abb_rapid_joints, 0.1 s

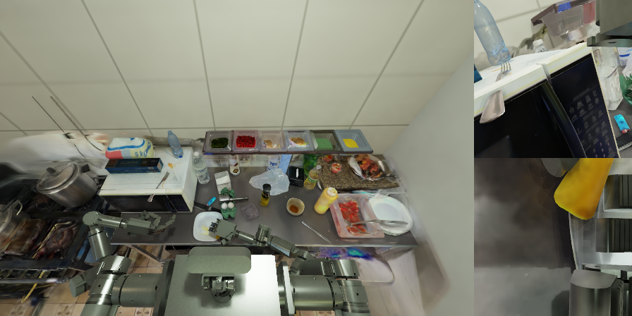R joints -82 106 -144 49 145 -24 15, 338 97 26, 6 17 -98, -76 -63 -15, 23, tips -60 -74 131, -64 -104 128, -37 -114 122, -5 -90 64. L joints -85 -43 -131 94 -119 -125 -22, 367 437 273, 93 2 -36, 2 -100 -1, 129, tips -62 47 147, -95 192 126, -73 218 120, -11 105 32. Camera -55 -61 1267, 64 3 -77, 2 -100 -3
T_ROB_R: MoveAbsJ [-82.2,106.1,-143.7,49.4,145.4,-24.4,15.2], vmax, fine, tool0;
T_ROB_R: g_MoveTo 22.8;
T_ROB_R: Set_thumb [-60.4,-73.5,131.0];
T_ROB_R: Set_index [-64.0,-104.4,128.2];
T_ROB_R: Set_middle [-37.2,-114.4,121.6];
T_ROB_R: Set_ring [-5.5,-90.1,64.2];
T_ROB_L: MoveAbsJ [-85.1,-42.8,-130.8,93.7,-119.4,-125.3,-21.6], vmax, fine, tool0;
T_ROB_L: g_MoveTo 128.8;
T_ROB_L: Set_thumb [-61.6,47.0,146.6];
T_ROB_L: Set_index [-94.7,191.8,126.1];
T_ROB_L: Set_middle [-73.2,218.2,119.7];
T_ROB_L: Set_ring [-11.1,104.8,32.2];

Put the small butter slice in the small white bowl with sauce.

T_ROB_R: MoveAbsJ [-82.4,100.8,-149.1,60.1,148.4,-17.9,17.9], vmax, fine, tool0;
T_ROB_R: g_MoveTo 21.8;
T_ROB_R: Set_thumb [-60.5,-73.4,131.1];
T_ROB_R: Set_index [-63.9,-104.2,128.0];
T_ROB_R: Set_middle [-36.9,-113.6,120.9];
T_ROB_R: Set_ring [-5.5,-89.9,63.8];
T_ROB_L: g_MoveTo 129.0;
T_ROB_L: Set_middle [-73.7,218.9,119.3];
